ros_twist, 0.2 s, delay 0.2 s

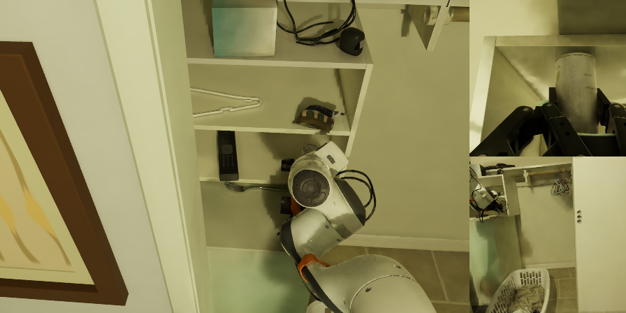R 561 -559 870, 48 -66 -58, 80 60 -2, 42. Camera 116 116 1643, 54 -49 -69, -69 -73 -1

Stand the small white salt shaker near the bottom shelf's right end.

twist: {linear: {x: 0.006, y: -0.013, z: -0.027}, angular: {x: 0.01, y: 0.00, z: -0.01}}
gripper: {position: 0.001}
